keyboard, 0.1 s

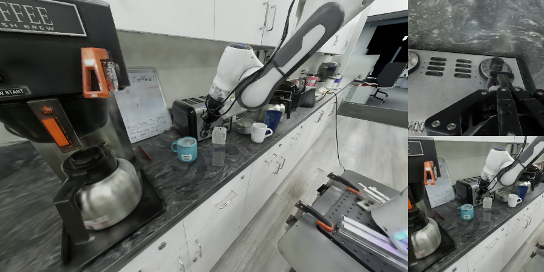R 14 268 582, -28 90 32, -76 0 -65, 0. Camera 368, -1 49 87, 100 2 0

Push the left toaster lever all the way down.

> d7 r12
